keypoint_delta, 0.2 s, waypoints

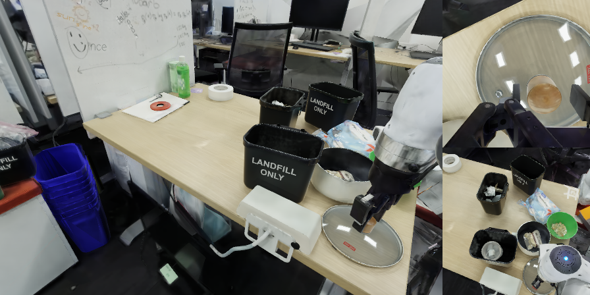R 329 415 351, 0 100 0, -88 0 -47, 59. Camera 468, 1 54 84, 100 -1 0

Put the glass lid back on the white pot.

R500503502504500502497500498
